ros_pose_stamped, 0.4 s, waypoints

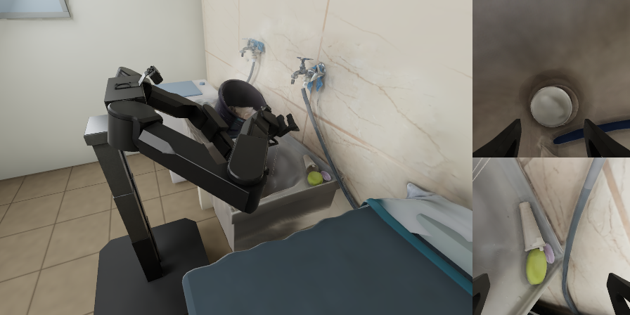R 532 -196 418, 82 12 -56, 55 -45 70, 99. L 480 -46 48, 30 -10 -95, -51 -86 -7, 53. Camera 56 -855 855, 31 77 -56, 93 -37 0
right_pose: {position: {x: 0.5324, y: -0.1960, z: 0.4183}, orientation: {x: 0.738, y: 0.487, z: 0.424, w: 0.197}}
right_gripper: {position: 0.0993}
left_pose: {position: {x: 0.4801, y: -0.0460, z: 0.0484}, orientation: {x: 0.950, y: -0.268, z: 0.161, w: 0.009}}
left_gripper: {position: 0.0534}

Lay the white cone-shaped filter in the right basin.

right_pose: {position: {x: 0.5506, y: -0.1872, z: 0.4038}, orientation: {x: 0.751, y: 0.497, z: 0.379, w: 0.213}}
right_gripper: {position: 0.0950}
left_pose: {position: {x: 0.4812, y: -0.0437, z: 0.0684}, orientation: {x: 0.950, y: -0.267, z: 0.160, w: 0.009}}
left_gripper: {position: 0.0549}
